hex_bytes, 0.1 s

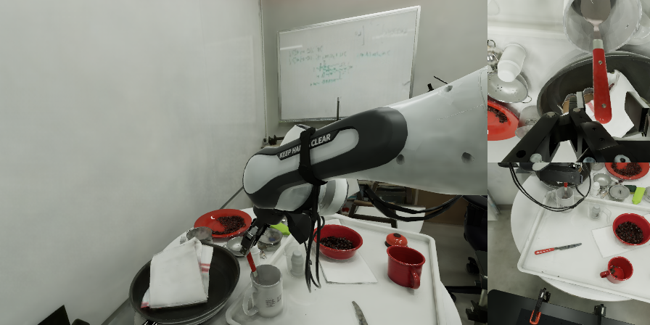R -11 360 536, -42 88 24, -49 0 -87, 42. Camera 534, -2 25 97, 100 7 0

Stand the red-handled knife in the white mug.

80A8017E68008008007D8
